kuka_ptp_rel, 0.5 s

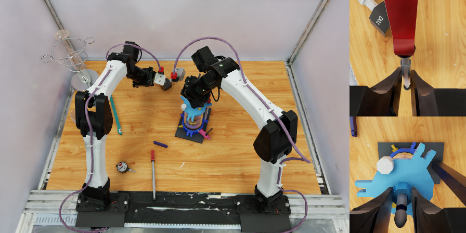R joints 32 110 109 -65 -19 -38, 346 -44 197, 14 49 -86, 96 -27 1, 26. L joints -12 127 114 -56 27 90, 500 158 113, 22 -52 -83, -92 17 -35, 10. Camera -163 7 962, 50 3 -86, 2 -100 -2

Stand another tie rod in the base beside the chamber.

R: GRIP(0.0)
L: PTP_REL {A1 5.69, A2 4.54, A3 0.26, A4 -3.30, A5 30.61, A6 -10.72}
L: GRIP(0.0)
